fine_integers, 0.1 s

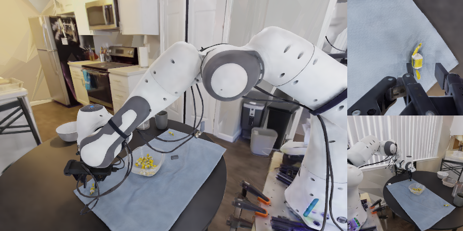R 704 331 31, 19 9 -98, 69 70 20, 36. Camera 128 581 568, 52 -75 -40, -82 -57 0
70413,33117,3117,11441,27619,2392,3612

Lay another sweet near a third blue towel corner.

69345,31476,8098,11925,27665,1868,3697
